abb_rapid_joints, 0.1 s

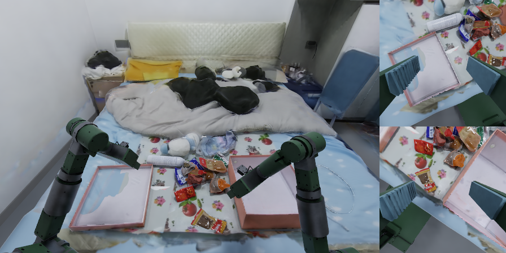R joints 131 -88 -101 -108 23 126 -9, 524 -188 225, 30 22 -93, 58 -82 0, 86. L joints -120 -94 119 -116 -9 118 -12, 623 229 253, 39 -17 -90, -40 -92 0, 77. Torso joints 505. Base. Camera 136 -3 786, 80 -1 -59, -2 -100 0
T_ROB_R: MoveAbsJ [130.8,-87.7,-101.1,-108.0,23.3,125.8,-9.2], vmax, fine, tool0;
T_ROB_R: g_MoveTo 86.0;
T_ROB_L: MoveAbsJ [-119.6,-93.9,119.1,-115.6,-9.2,117.5,-12.3], vmax, fine, tool0;
T_ROB_L: g_MoveTo 77.1;
Set_torso [505.0];
Set_base [0.0,0.0,0.0];

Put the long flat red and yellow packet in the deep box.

T_ROB_L: g_MoveTo 76.4;
Set_base [9.4,3.5,0.0];
